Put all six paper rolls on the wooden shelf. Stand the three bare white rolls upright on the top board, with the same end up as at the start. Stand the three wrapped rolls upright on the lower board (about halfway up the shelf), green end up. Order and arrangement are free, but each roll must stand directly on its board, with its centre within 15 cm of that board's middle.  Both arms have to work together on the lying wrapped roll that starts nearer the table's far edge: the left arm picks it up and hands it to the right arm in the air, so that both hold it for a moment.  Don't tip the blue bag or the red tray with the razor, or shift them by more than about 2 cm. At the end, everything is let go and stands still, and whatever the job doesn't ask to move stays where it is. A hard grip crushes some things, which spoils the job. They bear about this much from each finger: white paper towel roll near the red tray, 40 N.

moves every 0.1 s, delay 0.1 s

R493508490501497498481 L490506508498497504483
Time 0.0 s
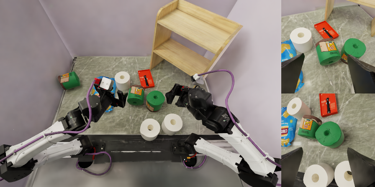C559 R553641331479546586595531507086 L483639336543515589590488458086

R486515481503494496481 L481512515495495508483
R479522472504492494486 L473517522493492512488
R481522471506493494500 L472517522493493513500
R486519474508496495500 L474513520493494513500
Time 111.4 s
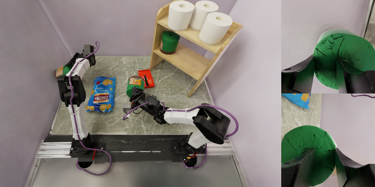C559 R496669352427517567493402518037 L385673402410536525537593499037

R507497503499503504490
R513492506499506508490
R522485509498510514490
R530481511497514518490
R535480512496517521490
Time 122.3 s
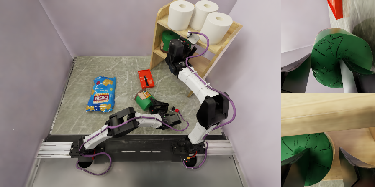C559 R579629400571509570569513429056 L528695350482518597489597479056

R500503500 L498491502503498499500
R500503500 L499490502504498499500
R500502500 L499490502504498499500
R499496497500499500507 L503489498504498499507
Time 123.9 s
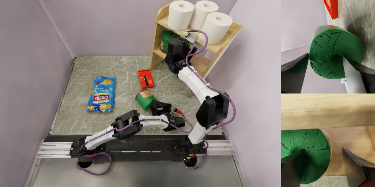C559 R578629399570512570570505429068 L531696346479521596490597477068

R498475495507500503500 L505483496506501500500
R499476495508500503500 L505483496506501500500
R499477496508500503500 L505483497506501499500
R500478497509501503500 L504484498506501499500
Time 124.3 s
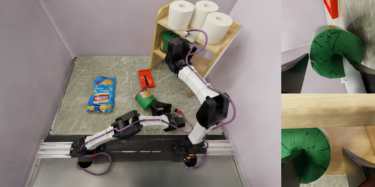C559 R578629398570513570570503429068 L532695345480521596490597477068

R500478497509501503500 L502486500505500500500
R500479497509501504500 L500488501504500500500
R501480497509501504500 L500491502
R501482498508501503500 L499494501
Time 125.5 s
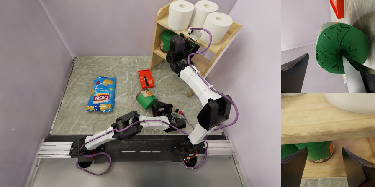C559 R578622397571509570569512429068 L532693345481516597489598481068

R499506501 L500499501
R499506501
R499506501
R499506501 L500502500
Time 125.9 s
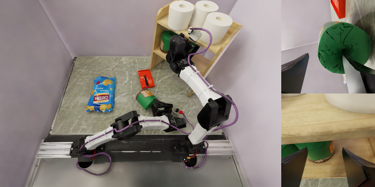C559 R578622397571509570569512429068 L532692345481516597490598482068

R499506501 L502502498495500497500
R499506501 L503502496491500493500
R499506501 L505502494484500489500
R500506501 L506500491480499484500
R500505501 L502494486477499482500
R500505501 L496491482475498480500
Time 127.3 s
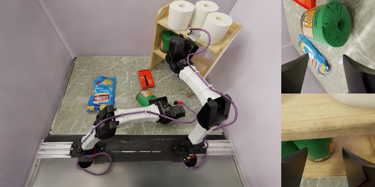C559 R578624397571510570569510429068 L525681335497571570531567433068

L483506505474490482500
L484507508475490482500
L485507510475490482500
L488506510475490481500
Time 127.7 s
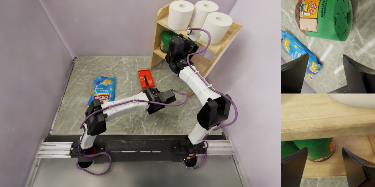C559 R578624397571510570569510429068 L518680339501583556546549426068

L491504510476490480500
L492504509476490479500
L492503509476490479500
L492501508476490479500
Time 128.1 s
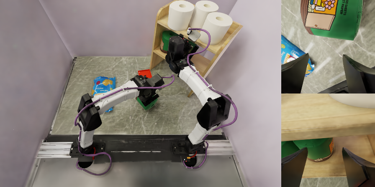C559 R578624397571510570569510429068 L511679346509591540562527426068

L493500509475491479500
L494499509475491478500
L497497509476491478500
L500497510476492477500
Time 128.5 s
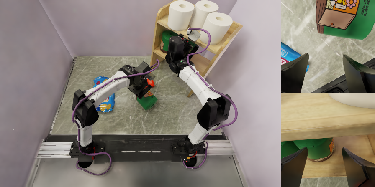C559 R578624397571510570569510429068 L504678353522595523574499433068

L503501509475492477500
L505505510474493477500
L507513511473493478500
L509516510472494478500
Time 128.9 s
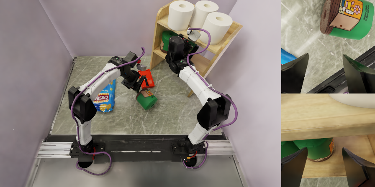C559 R578624397571510570569510429068 L500676359537592513578477442068

L512515510472494477500
L514513510473494476500
L516513511473494475500
L517513510473494474500
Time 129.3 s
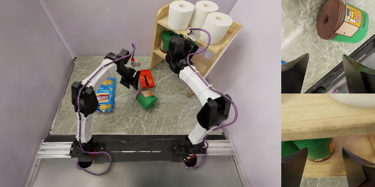C559 R578624397571510570569510429068 L499680365553585498576452457068

L519514511473494474500
L520514512473494473500
L521513514474494472500
L521511515475494473500
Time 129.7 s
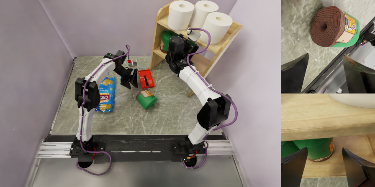C559 R578624397571510570569510429068 L501684368566574488570434473068

L518506511481496477500
L516503511483496479500
L515501509485497480500
L514502510485497481500
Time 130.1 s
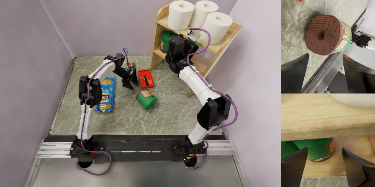C559 R578624397571510570569510429068 L504687372578560481559420488068

L512506511485497482500
L509505508487498485500
L508504508488498485500
L508502508489498485500
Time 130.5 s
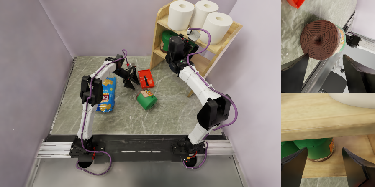C559 R578624397571510570569510429068 L506689374583553479553415496068

L508503509488497484500
L507504508489498486500
L506504505490499488500
L505505502491500490500
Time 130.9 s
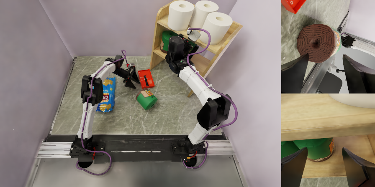C559 R578624397571510570569510429068 L507689376586546480548412501068

L505504501492500491500
L504503501493500492500
L504504501493500492500
L503504500493500493500
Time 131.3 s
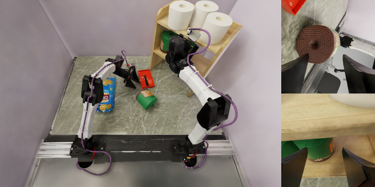C559 R578624397571510570569510429068 L507689376587544479545411503068

L502501500495500494500
L501496500497501495500
L501493500500501497500
L501494500
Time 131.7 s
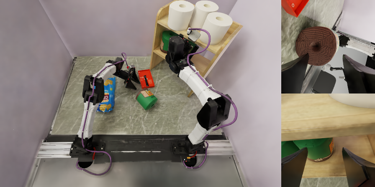C559 R578624397571510570569510429068 L508690377589539477541409507068

L500498498
L500499498
L500500498
hold
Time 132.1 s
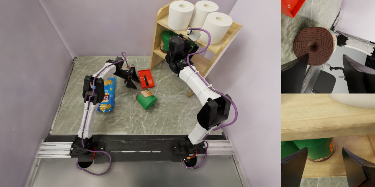C559 R578624397571510570569510429068 L508690377590538477541409508068

hold
hold
hold
L502501500501499500500
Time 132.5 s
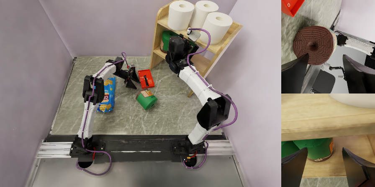C559 R578624397571510570569510429068 L508690377590538477541409508068

L504503499
L505504498500497500500
L507502499500495500500
L510496498502495500500
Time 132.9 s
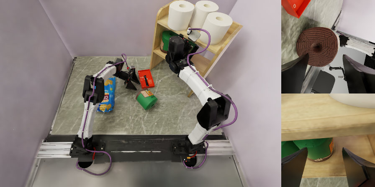C559 R578624397571510570569510429068 L508695376590538477541410512068

L513488500504495500500
L516484499506496499500
L516486497506496500500
L513490497505496501500
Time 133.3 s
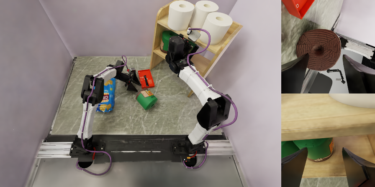C559 R578624397571510570569510429068 L510695374591537479540409513068

L512491498504497501500
L510490498504497501500
L510490496504498501500
L510489494503498501500
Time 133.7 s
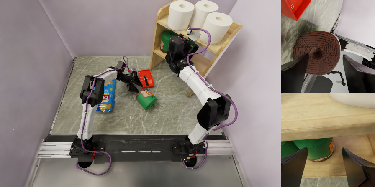C559 R578624397571510570569510429068 L512696373591537481540409513068

L510488495504498501500
L508488497504498501500
L506489499504498501500
L504489501504498501500
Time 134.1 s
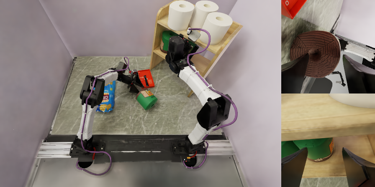C559 R578624397571510570569510429068 L514695371591537481540409512068

L503490500503498501500
L503490500503498501500
L503490499503498501500
L503490500503499500500
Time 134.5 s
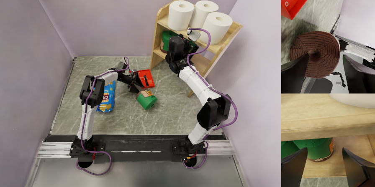C559 R578624397571510570569510429068 L514695371591538482540409512068

L503492500
L502498501
L500503500
L499504500
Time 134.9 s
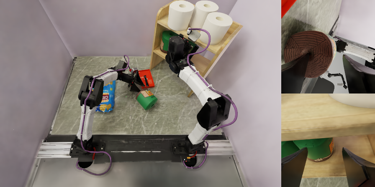C559 R578624397571510570569510429068 L515692372591538484540409509068

L499504499
L499504499
L499504499
L499503500
L499503500
L499503500
L500503500
L502502500499499500500
L504501500
L505502498
L507500497
L508499495
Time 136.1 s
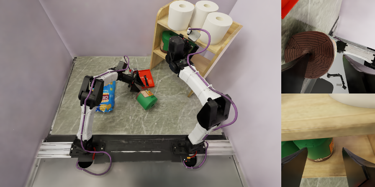C559 R578624397571510570569510429068 L516693371591538484540409511068

L508497494
L508495495
L507492496503499500500
L508489497504499499500
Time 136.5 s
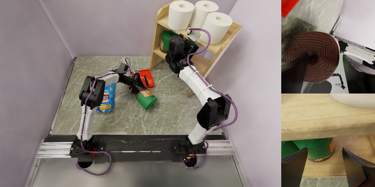C559 R578624397571510570569510429068 L517695369591538483541410513068

L509487497504499499500
L510487496504499499500
L510489496503500499500
L510490496
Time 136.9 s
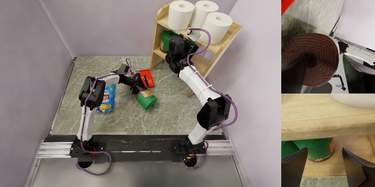C559 R578624397571510570569510429068 L519695368591539484541410512068

L511490497
L511490496
L511490496
L510491494
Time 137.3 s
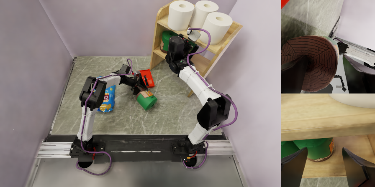C559 R578624397571510570569510429068 L521695367591539484541409512068

L510490493
L508491492
L506492492
L505492494
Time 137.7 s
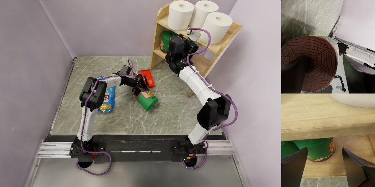C559 R578624397571510570569510429068 L522695365591539484541409512068

L504492496
L504492497501501500460
L504492497501501500460
L504491497501501499460
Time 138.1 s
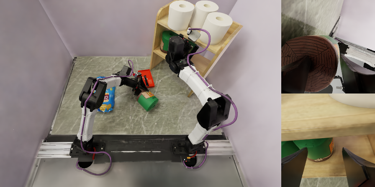C559 R578624397571510570569510429068 L522695365591539484541410512044

L504491498501501499460
L503492498502501499460
L503492498502501499460
L502493499502501499461
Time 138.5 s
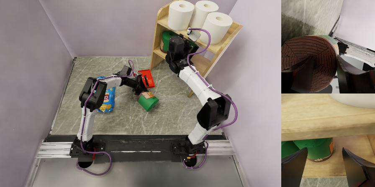C559 R578624397571510570569510429068 L523695364591539484541409512040

L501494500501500499461
L499484502
L498472502
L498455502
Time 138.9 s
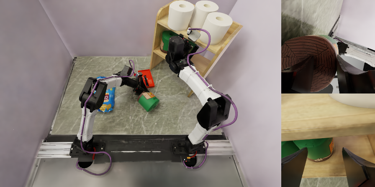C559 R578624397571510570569510429068 L524694363591539483541410512040

L499440503
L499441503
L498449501
L497471499
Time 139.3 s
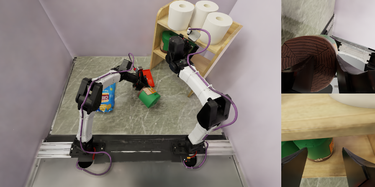C559 R578624397571510570569510429068 L524676364591538485540408508039

L497489499496500501490
L498499500496500501490
L498499501
L499498503
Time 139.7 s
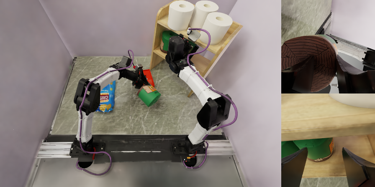C559 R578624397571510570569510429068 L523674363591539484541410511039

L500498504
L500498504
L499501503
L499503502
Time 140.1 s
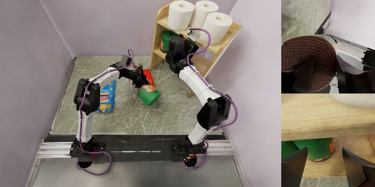C559 R578624397571510570569510429068 L524672364591539484541409510039

L499503501
L500503501
L500503500
L500503500
R490500490 L496495508495499498490
R480501480 L491486515492497497490
R470500471500498502500 L486478523488494496490
R468500467500498504500 L481473526484492495490
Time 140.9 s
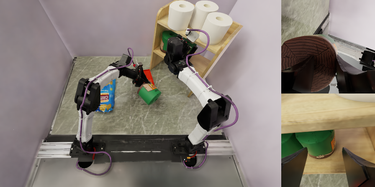C559 R573623395569510572571512431068 L523670366592537485539409511038

R472501467500499506500 L481472524482493495490
R477502473500499509500 L483471523480493495490
R479502479500497511500 L484471523478493494490
R483498485501497511500 L485475519479494495490
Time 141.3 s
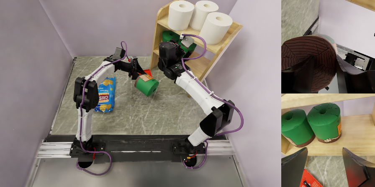C559 R561623385562514577575519437068 L517660377595530490532409526038

R483496487502495513500 L484473521479493495490
R480495487502493515500 L483471524479493495490
R480494489502493514500 L485474522480494495490
R477493489503491515500 L484473524479493494490
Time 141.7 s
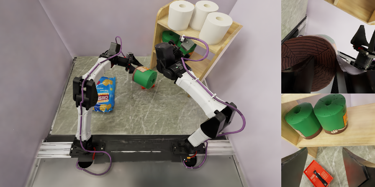C559 R556622382556519581575529441068 L513652384597525493526412539038

R475494488503491516500 L483473525478493494490
R478496490502492514500 L486477522481494495490
R475494490502491516500 L485473525483494495490
R473493490503490517500 L484472526482493494490
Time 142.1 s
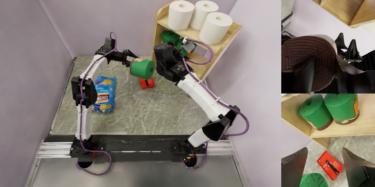C559 R549620378544524586574544450068 L508643392598519498517419556038

R478494491502491514500 L488478521485494495490
R475492489503490516500 L488482519486495496490
R473492489503490517500 L490483519488495496490
R467494487504488519500 L493487515491497497490
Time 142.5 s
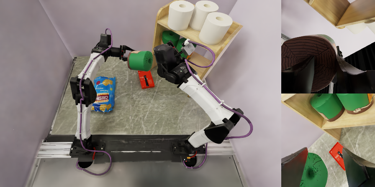C559 R542617375531527591570558459068 L504636398599514501510426566038

R465496487503487519500 L495494510493498498490
R473499492502490515500 L497498506495498499490
R476498495502492514500 L498502504496499500490
R477499498503493513500 L499503504
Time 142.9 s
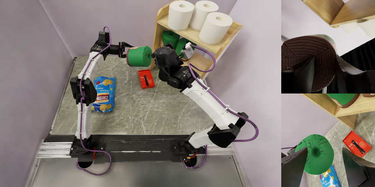C559 R535615371517528595564570468068 L503634399599513502508429569038

R477500497502493511500 L499503503
R479498497503494510500 L499503503
R483496499503495509500 L499502503
R486497500502496508500 L499502502
